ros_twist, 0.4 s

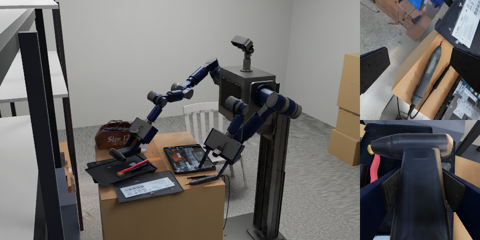R 675 59 70, 68 19 -71, 28 -96 1, 50. L 389 403 83, 52 3 -86, 53 -80 29, 86. Camera 989 1675 829, -32 -88 -34, -94 34 0

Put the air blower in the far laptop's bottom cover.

right_twist: {linear: {x: 0.004, y: -0.002, z: -0.081}, angular: {x: 0.02, y: 0.00, z: -0.01}}
right_gripper: {position: 0.064}
left_twist: {linear: {x: 0.000, y: 0.000, z: 0.000}, angular: {x: 0.00, y: 0.00, z: 0.00}}
left_gripper: {position: 0.086}
